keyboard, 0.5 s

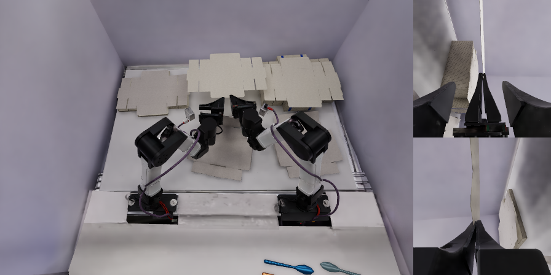R 88 814 626, -10 6 99, 0 100 -6, 2. L 33 815 589, 11 6 99, 1 -100 6, 65. Camera 964, -3 88 46, 100 4 0

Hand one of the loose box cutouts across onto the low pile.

R> d1 x2 L> d1 r3 w20 i1 e1 l1
